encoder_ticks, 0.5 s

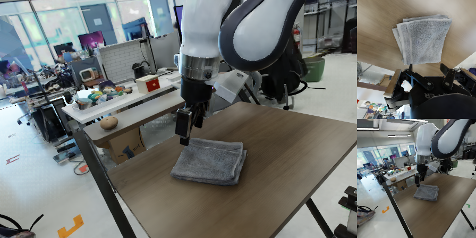R joints -20 57 32 -97 -51 156 14, 694 159 88, 24 13 -96, -47 88 1, 89. Camera 285 426 357, 79 -46 -40, -57 -80 -20
1824,2691,2411,939,1473,3827,2203,89

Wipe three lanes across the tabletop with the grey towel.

1804,2673,2391,874,1469,3835,2168,89
